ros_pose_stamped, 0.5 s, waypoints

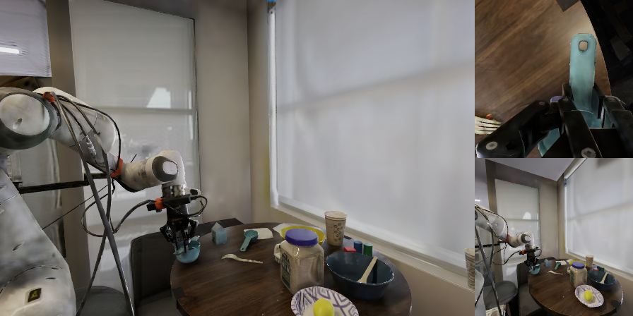R 326 220 67, 4 -31 -95, -85 49 -19, 23. Camera 165 -555 427, 44 90 -7, 90 -44 -2
pose: {position: {x: 0.3259, y: 0.2204, z: 0.0666}, orientation: {x: 0.483, y: -0.861, z: 0.146, w: 0.061}}
gripper: {position: 0.0235}

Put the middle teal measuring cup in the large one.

pose: {position: {x: 0.3267, y: 0.2188, z: 0.0692}, orientation: {x: 0.483, y: -0.861, z: 0.148, w: 0.060}}
gripper: {position: 0.0000}
